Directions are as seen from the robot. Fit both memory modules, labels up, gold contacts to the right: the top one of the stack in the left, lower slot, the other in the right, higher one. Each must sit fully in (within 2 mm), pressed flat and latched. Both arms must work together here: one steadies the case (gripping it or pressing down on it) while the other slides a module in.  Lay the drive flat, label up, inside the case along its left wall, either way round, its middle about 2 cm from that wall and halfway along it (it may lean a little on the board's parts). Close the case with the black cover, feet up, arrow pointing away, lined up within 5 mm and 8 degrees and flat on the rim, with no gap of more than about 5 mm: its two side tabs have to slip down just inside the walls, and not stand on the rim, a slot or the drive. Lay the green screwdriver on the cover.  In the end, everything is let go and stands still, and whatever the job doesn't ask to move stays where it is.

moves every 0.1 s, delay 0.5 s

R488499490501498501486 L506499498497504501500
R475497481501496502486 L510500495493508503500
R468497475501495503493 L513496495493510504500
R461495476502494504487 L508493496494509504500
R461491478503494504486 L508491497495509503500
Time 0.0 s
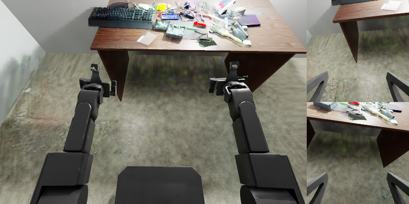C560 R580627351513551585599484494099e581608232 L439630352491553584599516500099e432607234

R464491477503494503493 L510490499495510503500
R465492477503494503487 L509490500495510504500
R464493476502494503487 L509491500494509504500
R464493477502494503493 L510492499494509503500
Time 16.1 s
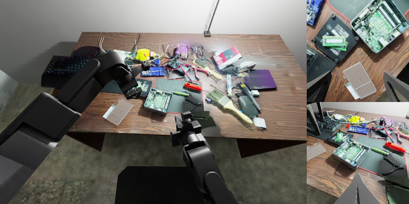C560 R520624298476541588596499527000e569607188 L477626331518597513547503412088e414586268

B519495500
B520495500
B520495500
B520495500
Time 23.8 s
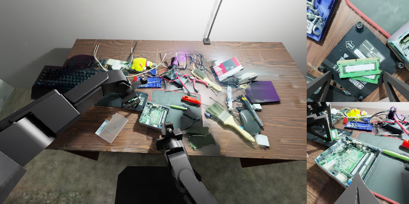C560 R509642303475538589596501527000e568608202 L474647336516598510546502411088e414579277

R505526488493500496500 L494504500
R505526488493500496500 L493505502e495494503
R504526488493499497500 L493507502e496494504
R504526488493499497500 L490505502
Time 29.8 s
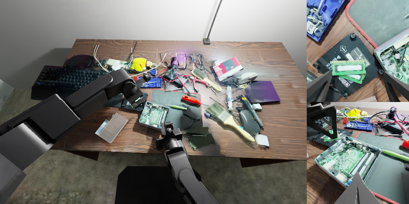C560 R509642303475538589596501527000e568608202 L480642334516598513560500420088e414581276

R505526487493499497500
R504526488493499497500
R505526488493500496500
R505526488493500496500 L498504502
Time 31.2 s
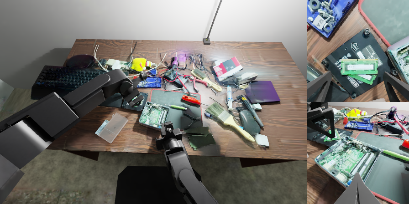C560 R509642303475538589596501527000e568608202 L475645337514598515563503422088e413580276

R504526487493499497500 L509504495
R505526488493499496500 L511503495
R505526488493500496500 L511503495
R505526488493500496500 L511502495
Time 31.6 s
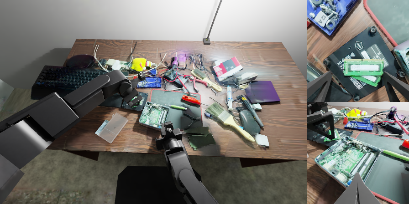C560 R509642303475538589596501527000e568608202 L473647338514598516564503423088e413580276

R504526487493499497500 L511502495
R504526487493499497500 L510503495
R505526488493500497500 L506503496
R504526487493499497500 L503502497
R504526487493499497500
R504526487493499497500
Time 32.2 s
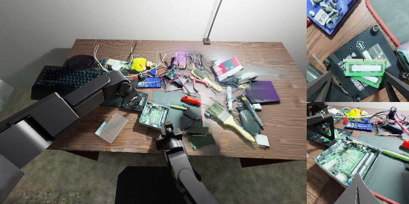C560 R509642303475538589596501527000e568608202 L473647338513598516564504423088e413580276

R505526487493499497500
R505526487493500497500 L502501499
R504526487493499496500 L503501498500499500500
R504526487493499496500 L503501497
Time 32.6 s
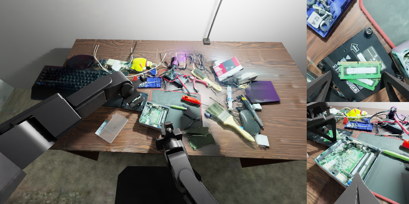C560 R509642303475538589596501527000e568608202 L475648337514598515563503423088e414581276

R505526488493499496500 L503501497499499500500
R505526488493500496500 L502500498
R505526488493500497500 L502501498
R504526487493499497500
R504526487493499497500
R504526487493499497500
R505526488493500497500
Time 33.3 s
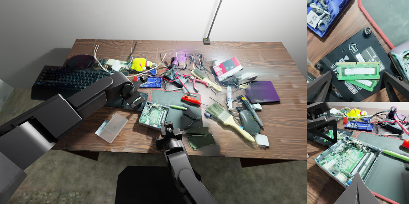C560 R509642303475538589596501527000e568608202 L476648336514598515564503423088e414581276

R505526488493500497500
R504526487493499497500
R504526487493499497500 L500500499500500500471
R504526487493499497500 L501500499500500500471
R505526487493499497500 L499500500500499500483
R505526487493500497500 L498499502501499500491
R504526487493499496500 L499499501501500500491
R504526487493499496500 L498500501500500500491
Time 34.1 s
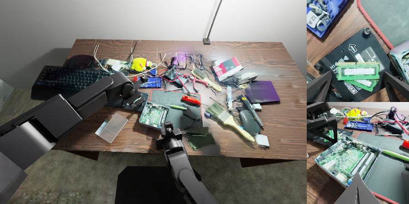C560 R509642303475538589596501527000e568608202 L476649336514598514564502423082e415581276

R505526488493499497500 L498500501
R505526488493500496500 L498499501
R505526487493500496500
R504526487493499497500
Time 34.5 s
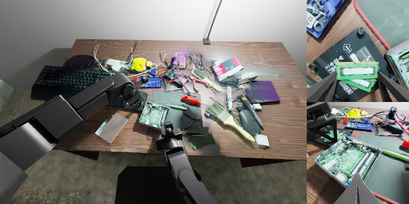C560 R509642303475538589596501527000e568608202 L477649336514598514564502423068e415581276

R504526487493499497500
R504526487493500497500
R504526487493499497500
R504526487493499497500
R505526487493500497500 L500498501
R505526487493499497500 L500497501
R504526487493499497500 L500479501
R504526487493499497500 L500461501
R504526487493499497500 L505459502503507500490
R505526487493499496500 L506468502504514502490
R505526487493499496500 L511479497503517503490
R505526488493500497500 L515488491502518503490
R505526488493500496500 L514494488501519504490e501484517
R504526487493499496500 L514495491501519505490e503482519
R503526487493499497500 L512493494502519505490
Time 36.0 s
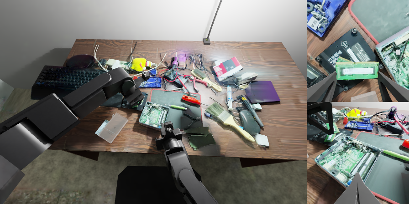C560 R509642303475538589596501527000e568608202 L478639333514598512559502420068e413580276

R505526488493500497500 L514495493502518504490
R505526487493500497500 L516497490502519504490
R504526487493499497500 L522494490502520503490
R504526487493499497500 L524493492502520503490e515485522
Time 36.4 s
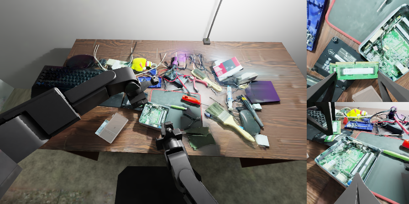C560 R509642303475538589596501527000e568608202 L485637328512599509536504407068e413576281

R504526487493499497500 L524493492502520503490e516483523
R504526487493499497500 L520493492502521504490
R505526487493500497500 L522495490502520502490
R505526487493500497500 L517496494501512501490
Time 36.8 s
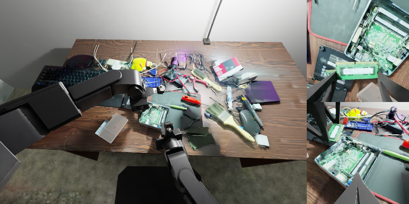C560 R509642303475538589596501527000e568608202 L488637323508599507511506401068e416572286

R504526487493499497500 L513498497501509501490
R504526487493499497500 L511501498502510501490e513490512
R504526487493499497500 L510501500502507501490e512490512
R504526487493499497500 L505502503502504502490
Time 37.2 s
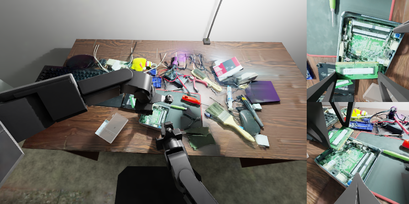C560 R509642303475538589596501527000e568608202 L494636319504600506483507402068e421568292

R504526487493499497500 L504504505
R505526487493499497500 L503506504
R505526487493500497500 L503505503
R504526487493499497500 L503505502
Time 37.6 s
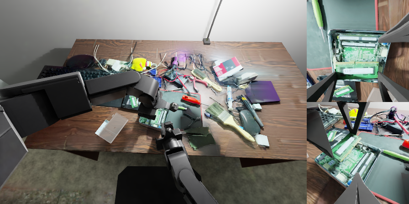C560 R509642303475538589596501527000e568608202 L498638315503600505468506406068e425567295

R504526487493499496500 L503506501
R504526487493499496500 L504507500
R505526488493499497500 L504505499
R505526488493500496500 L503503498
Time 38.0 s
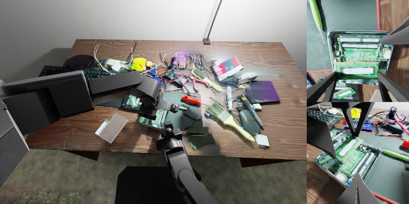C560 R509642303475538589596501527000e568608202 L499639316503600507468507406068e426566296

R505526487493500496500 L503501498
R504526487493499497500 L503501498
R504526487493499497500 L503501498
R505526487493500497500 L503502498
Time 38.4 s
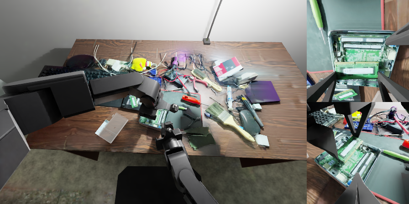C560 R509642303475538589596501527000e568608202 L499641317503600507468508406068e427567296

R504526487493499497500 L503501498
R504526487493499497500 L503501499
R504526487493499497500
R504526487493499497500
R505526487493500497500
R505526487493500497500
R504526487493499497500 L500502500499500503490
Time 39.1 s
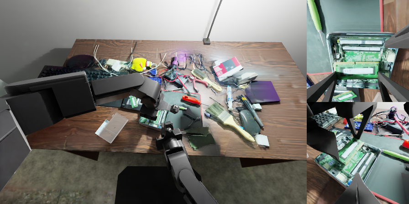C560 R509642303475538589596501527000e568608202 L499641317503600507467508406068e427567296

R504526487493499497500 L500503500499500506490
R504526487493499497500 L503503500499500507490
R504526487493499497500 L503501501500500507490
R505526487493499497500 L502501502500500504490
R505526487493500497500 L501501502
R505526487493500496500 L499501503e502491506
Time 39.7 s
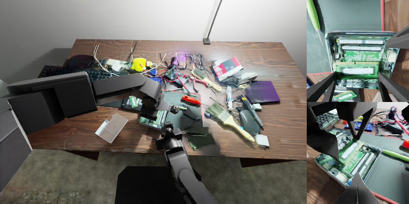C560 R509642303475538589596501527000e568608202 L499642317500600507467507406068e429567297

R504526487493499497500 L500501503e502490507
R503526487493499497500 L499498504
R505526487493499497500 L499498504
R504526487493499497500 L499497504
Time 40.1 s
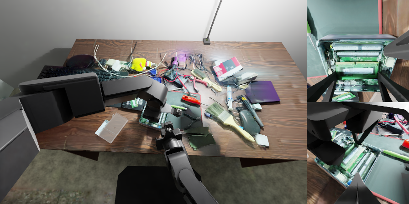C560 R509642303475538589596501527000e568608202 L500644315492599506466503406068e433568298

R504526487493499496500 L498497504
R504526487493499496500 L499497504
R505526488493500497500 L499497504
R505526488493500496500 L499498503
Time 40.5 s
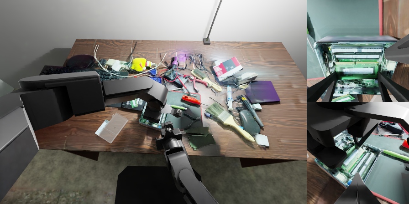C560 R507641304475538589596501527000e566607203 L498643316492600506466503406068e432565299

R505526487493499496500 L499498503
R504526487493499497500 L499498502
R505526487493500497500 L500498502
R504526487493499497500
R504526487493499497500
R505526487493499497500
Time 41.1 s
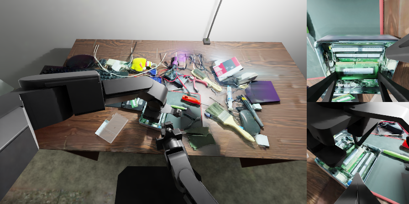C560 R507641304475538589596501527000e566607203 L498643316492599506466503406068e432565300

R505526487493500497500 L500500500
R504526487493499497500 L500501500
R504526487493499497500 L501501500501501500490
R504526487493499497500 L501502499
R504526487493499497500 L501502497
R504526487493499497500 L501502495e502496503
R505526487493499497500 L501502494e501496503
R505526487493499496500 L500500494
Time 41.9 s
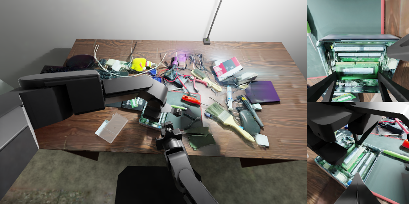C560 R507641304475538589596501527000e566607203 L498643316492599506466503406068e432564300

R505526487493499496500 L502501494
R505526487493499497500 L502501493499502500490
R505526488494500496500 L503502494498503500490
R505526487493499496500 L505502495498503500490
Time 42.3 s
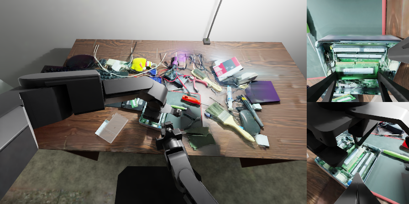C560 R507641304475538589596501527000e566607203 L498644316492599507466504406068e433564300

R504526487493499497500 L507502497
R505526487493500497500 L507502497e510495506
R504526487493499497500 L508500497e510494506
R504526487493499497500 L506499498499502501490
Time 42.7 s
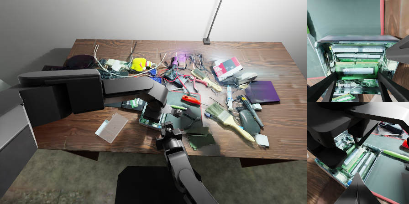C560 R507641304475538589596501527000e566607203 L498643316491599507466504406068e433563301

R505526487493499497500 L508499497
R505526487493500497500 L508499498498501501490
R505526487493499496500 L508498497497501501490
R504526487493499497500 L508498497497502500490
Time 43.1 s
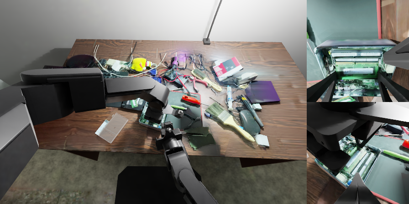C560 R507641304475538589596501527000e566607203 L499644315491599506464502407068e435562302

R505526487493499497500 L507498497498501500490
R505526487493499496500 L507498497498500500490
R505526487493499496500 L508498497498500500490e509493506
R504526487493499497500 L508497497498500500490e510492507
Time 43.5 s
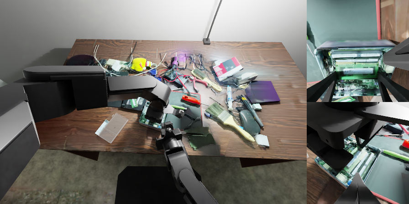C560 R507641304475538589596501527000e566607203 L500644315490599503465499406068e436561303

R505526487493500497500 L508497498
R505526487493500496500 L508497497499500499490
R504526487493499497500 L509497497
R504526487493499497500 L509498497501501498490
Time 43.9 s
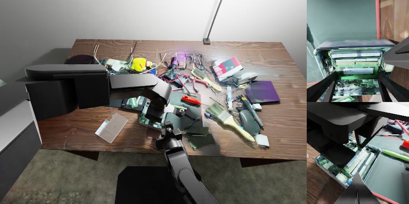C560 R507641304475538589596501527000e566607203 L500643315488599500466496406068e438560304

R505526487493499497500 L510498497502502497490
R504526487493499497500 L509499496502503497490e503497502
R504526487493499496500 L507499495e503497502
R505526487493499496500 L506498496
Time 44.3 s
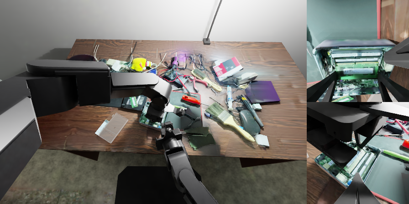C560 R507641304475538589596501527000e566607203 L500643315487599498468494406068e439558305

R505526487493499496500 L505499496
R505526487493499497500 L506499496
R505526487493500497500 L505499496
R505526487493500496500 L505499496
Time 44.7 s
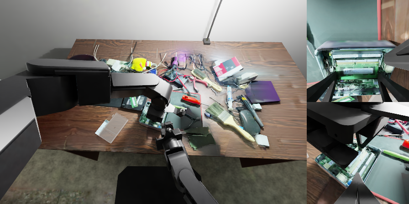C560 R509642303475538589596501527000e568608202 L502645315488599500466496406068e441560305

R504526487493499496500 L505499497
R504526487493499497500 L505499497
R505526487493499497500 L505499497
R504526487493499497500 L505500497
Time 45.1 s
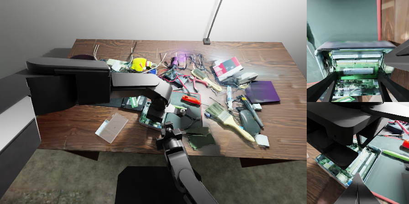C560 R509642303475538589596501527000e568608202 L502645315488599501466497406068e441559305

R504526487493499497500 L504501497
R504526487493499497500 L505501497
R504526487493499497500 L504502498499500500490
R504526487493499497500 L504503498
R504526487493499497500 L505503498
R504526487493499497500 L504503499
R504526487493499497500 L503502499
R504526487493499497500 L503502500
R504526487493499497500 L503502500
R504526487493499497500 L503502500
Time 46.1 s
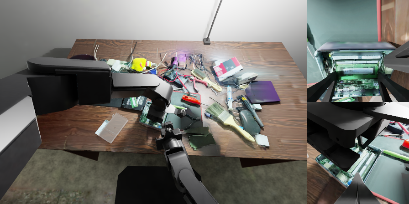C560 R509642303475538589596501527000e568608202 L503645314488599501466497406068e442559305

R504526487493499497500 L503502499
R504526487493499497500 L503502500
R504526487493499497500 L503502499
R504526487493499497500 L503502500499499499514
R504526487493499497500 L503502500499499499510
R504526487493499497500 L502502500500499500507
R504526487493499496500 L493503503
R504526487493499496500 L489504503
R505526487493499497500 L491503503
R505526487493500497500 L491500503
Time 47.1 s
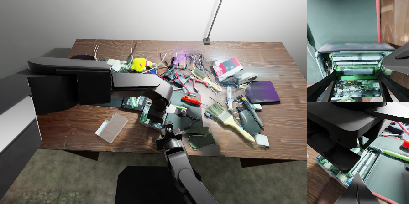C560 R509642303475538589596501527000e568608202 L505645314490599501465497406074e442559305

R505526487493500496500 L490496504
R504526487493499497500 L490492505
R504526487493499497500 L491489507
R505526487493499497500 L493487507501500499496
R504526487493499497500 L493485509
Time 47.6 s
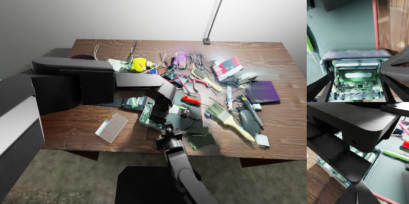C560 R509642303475538589596501527000e568608202 L507645313490600501464497407077e443559305

R504526487493499497500 L496490506501500496475
R504526487493499496500 L499495504501501493478
R504526487493499496500 L500498503501502493468e490495500
R505526487493500497500 L499500500500501493480e491497499
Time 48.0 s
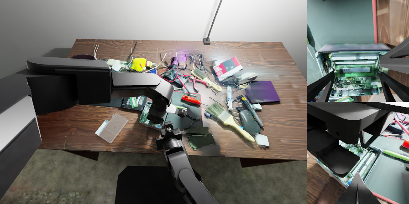C560 R509642303475538589596501527000e568608202 L504644314489599499466496406077e441559305

R505526487493500497500 L498502502501501497489
R505526487493499497500 L495505502
R504526487493499497500 L496507501
R504526487493499496500 L496508501
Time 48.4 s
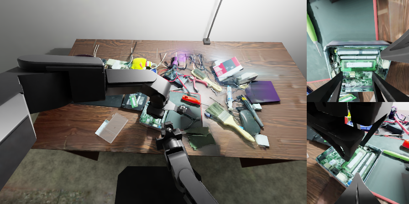C560 R509642303475538589596501527000e568608202 L504641315497600499465498406044e438557305

R505526487493499496500 L496508500
R505526487493499497500 L497506498
R505526487493500497500 L498505498
R505526487493499496500 L498504498
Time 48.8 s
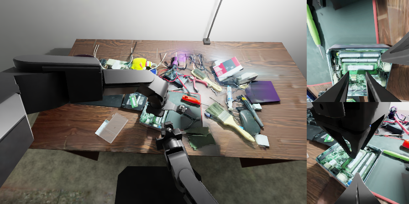C560 R509642303475538589596501527000e568608202 L505642315502600500464501407027e437557305

R505526487493499496500 L498504498
R505526487493499497500 L498503498
R505526487493500497500 L498503498
R505526487493499496500 L498502499
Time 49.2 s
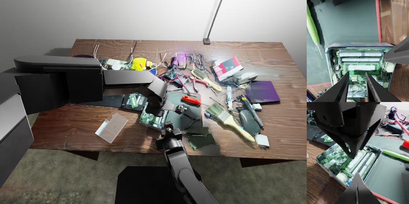C560 R509642303475538589596501527000e568608202 L504643316502600500464501407027e437557305

R504526487493499496500 L499502499
R505526487493499497500
R505526487493500497500
R505526487493499496500
R504526487493499497500
R505526487493499497500 L500502500
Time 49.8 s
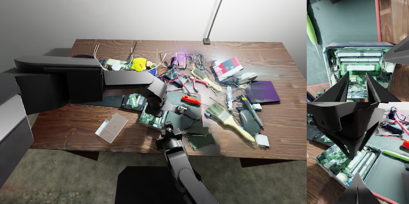C560 R508642303475538589596501527000e568608202 L503644315501600500464501407027e437557305

R505526487493499496500 L500504500
R504526487493499496500 L500505499
R505526487493499497500 L502505499
R505526487493500496500 L504505499
R505526487493500496500 L505506498
R504526487493499497500 L505506497
